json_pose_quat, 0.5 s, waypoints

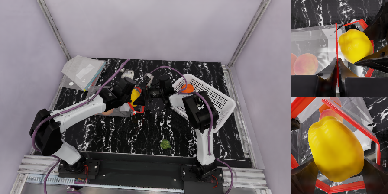R 361 43 108, 7 97 -23, 81 -19 -56, 72. L 339 95 188, 78 -4 -62, -11 -99 -8, 2. Camera -188 -42 967, 55 4 -83, 6 -100 0
{"right": {"position": [0.361, 0.043, 0.108], "rotation": [0.538, -0.709, -0.339, -0.305], "gripper": 0.072}, "left": {"position": [0.339, 0.095, 0.188], "rotation": [0.011, -0.897, 0.068, -0.436], "gripper": 0.002}}

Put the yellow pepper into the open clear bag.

{"right": {"position": [0.358, 0.053, 0.098], "rotation": [0.532, -0.713, -0.339, -0.305], "gripper": 0.032}, "left": {"position": [0.339, 0.066, 0.192], "rotation": [-0.045, -0.890, 0.069, -0.448], "gripper": 0.000}}
